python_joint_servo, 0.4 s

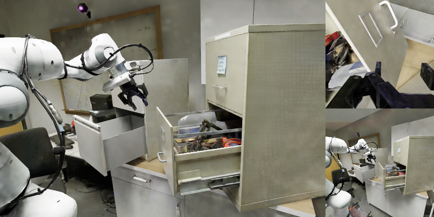R joints 13 -24 -4 -114 -21 107 -2, 498 1 466, 34 -26 -90, -21 92 -34, 60. Camera -174 -568 662, 81 54 -24, 54 -84 -6
arm.servo_j([0.234, -0.427, -0.065, -1.996, -0.364, 1.866, -0.040])
arm.gripper.move(0.060)

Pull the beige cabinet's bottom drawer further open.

arm.servo_j([0.182, -0.239, -0.199, -1.763, -0.199, 1.729, -0.112])
